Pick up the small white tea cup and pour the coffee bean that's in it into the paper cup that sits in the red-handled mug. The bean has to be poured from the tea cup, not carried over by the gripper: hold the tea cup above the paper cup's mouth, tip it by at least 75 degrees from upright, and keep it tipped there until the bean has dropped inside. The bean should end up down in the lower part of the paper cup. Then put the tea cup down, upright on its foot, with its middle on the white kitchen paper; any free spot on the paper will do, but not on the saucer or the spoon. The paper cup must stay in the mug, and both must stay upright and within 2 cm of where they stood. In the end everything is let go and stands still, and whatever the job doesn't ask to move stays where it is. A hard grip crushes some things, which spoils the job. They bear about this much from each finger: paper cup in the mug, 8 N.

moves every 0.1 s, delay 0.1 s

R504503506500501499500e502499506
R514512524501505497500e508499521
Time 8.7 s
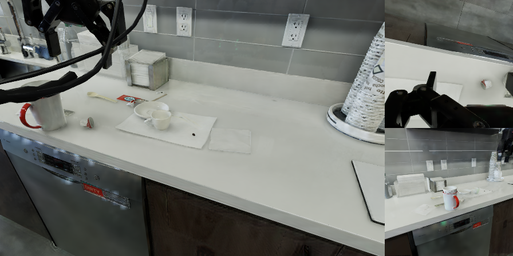C533 R452532346487599509402486514088e383450252

R529527549502511494500e517499543
R542545574503517491500e526502569
R550564594504521490500e535508591
R554579604505523490500e541518605
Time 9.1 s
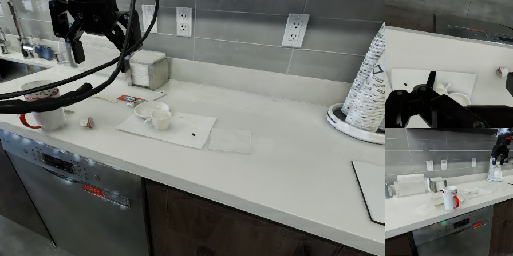C533 R461541362497599515403494525088e387451262

R541563577503517494500e534517583
R540567573504517495500e534525580
R537563567506517495500e530530572
R533558563507516495500e526532564
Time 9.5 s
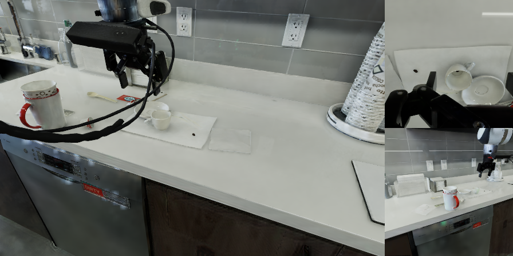C533 R472563384508598518409500541088e396456285

R524547549506513496500e520528551
R516529532504508498500e513519533
R510511519503505499500
R505498511502503500500
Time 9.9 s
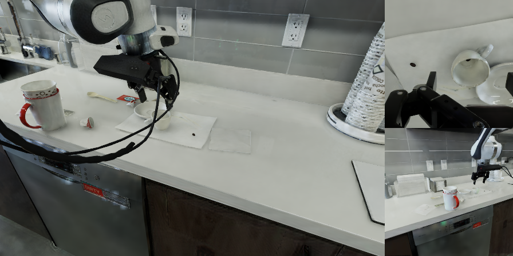C533 R477576394513597520413502549088e401462297

R503492508502502501500
R501493506
R500495504
R499498502
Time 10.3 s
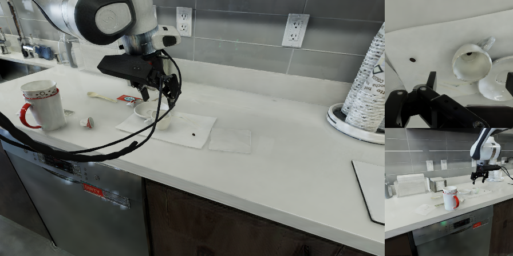C533 R478575396514597522414501550088e401463299

R499499500
hold
hold
hold
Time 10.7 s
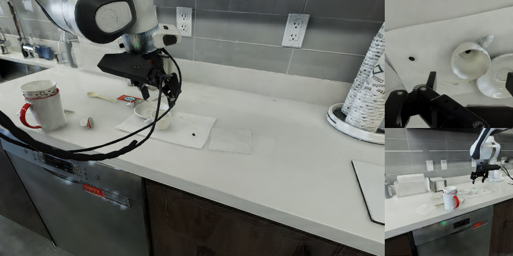C533 R478574396513597522414500551088e401463299

hold
hold
R499515504
R497529508
R497530508500501500500
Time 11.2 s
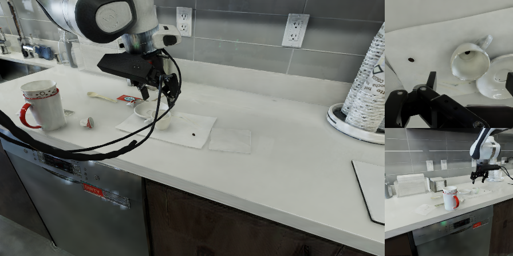C533 R477576396512597521414499551088e402463300

R500533511
R503532512
R505526512
R506520511
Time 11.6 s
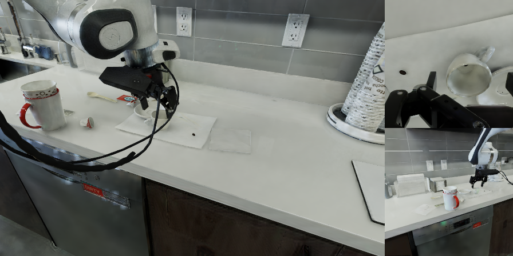C533 R476585397511597520414499552088e403466303

R506513509
R505508508
R504504506
R504502506
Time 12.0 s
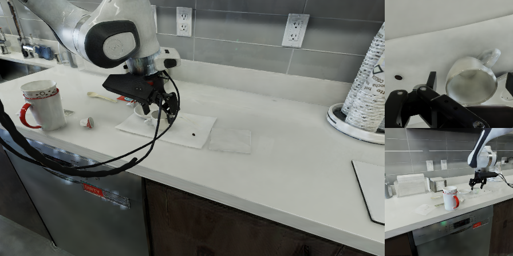C533 R477589399512597520415499552088e404468306

R503502505
R503502505
R503502504502499499460
R502502503501499499460
R502502502501499499460
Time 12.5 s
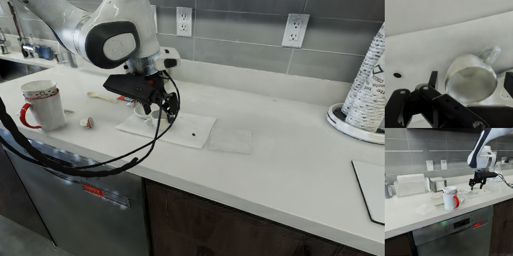C533 R477589400512597521415499552074e404469306

R502501501500499499460
R501500500500499500460
R501500500500499500460
R501500499500499500460
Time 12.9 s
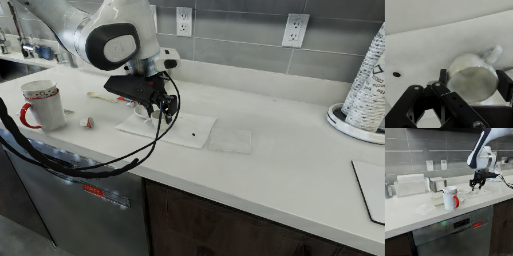C533 R477589400513597522414500552064e405469306

R501500499500500500460
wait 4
R500488500
R500476500
R498462499500499500490
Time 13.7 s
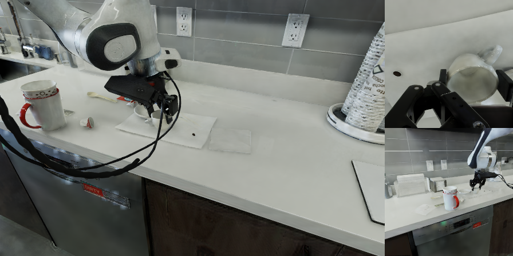C533 R478588401513597522414500551064e404468306

R494450497
R489447493498490501490
R485449490498482500490
R481454487497476500490
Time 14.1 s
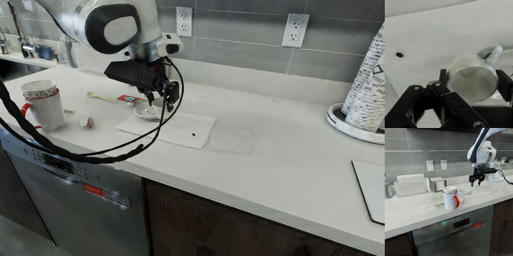C533 R477576402511596525411499545064e403466302

R478460486498473500490
R473464486498472501490
R469465487499471501490
R463467486499471502490
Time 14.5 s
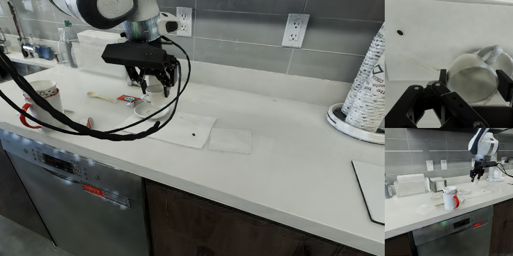C533 R473567401506596526402501520064e401462297

R458468485499471502490
R453470482499471502490
R449472480499472501490
R446474478499473501490
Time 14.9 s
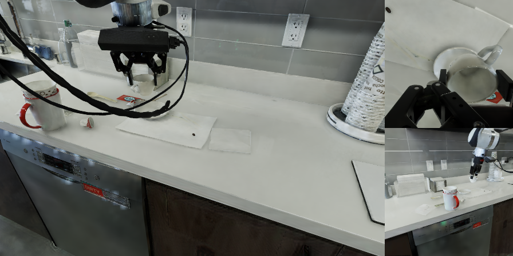C533 R463559401498597526400500490064e398458292

R444476477499473501490
R443479476499474501490
R443481476499476501490
R442483476500477501490
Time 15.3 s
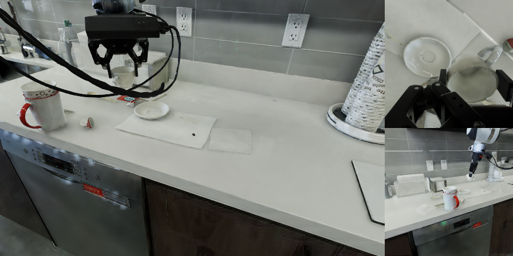C533 R450554398491597524407500464064e394455286

R442484477500478501490
R442485476500479501490
R442486476499479501490
R442487476499480501490
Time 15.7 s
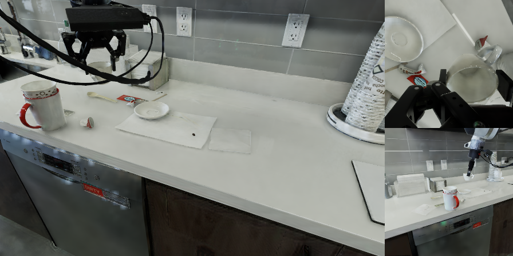C533 R435550396486597522417500445064e390453281

R443488476499480501490
R443489476500481500490
R444490476500481500490
R446491475500482500490
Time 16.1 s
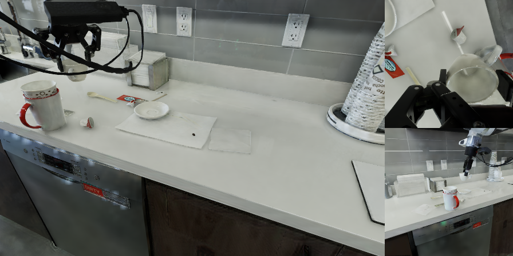C533 R420548393482597518430500429064e386451276

R450491476499483501490
R460492478499487501490
R467493480500489501490
R472494481500491501490
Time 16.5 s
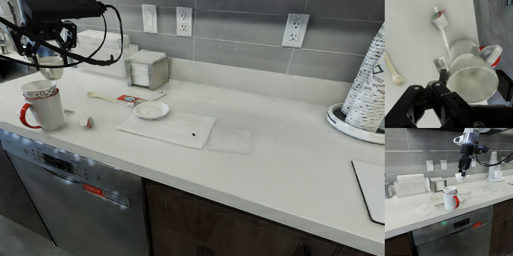C533 R408547391479597515441500419064e383450272

R475494481500492501490
R477494482499493500490
R479494483499494500490
R482495484499495500490
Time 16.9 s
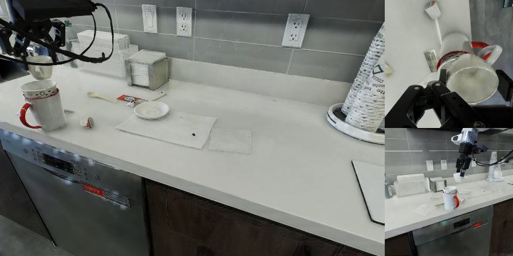C533 R402546390478596514448500415064e382450271

R486495485499497500490
R487496485499497500490
R487495484499497500490
R486495484499496500490
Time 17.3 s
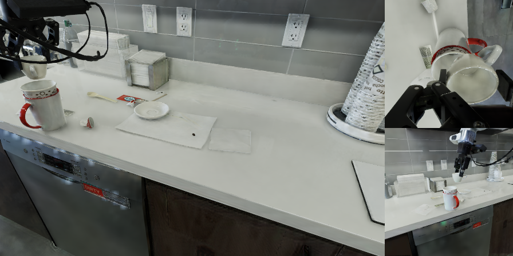C533 R400546389477597513451500413064e381450270

R488495484499497500490
R490495485
R493496486
R494496486
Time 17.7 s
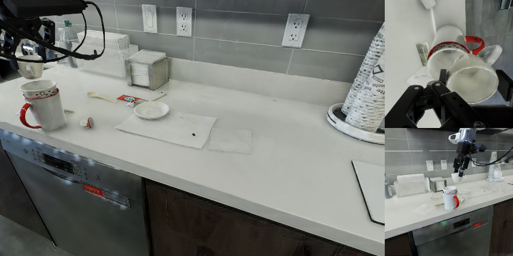C533 R398546389477597512453500412064e381450269

R495496486
R495496486
R495496488
R497496491
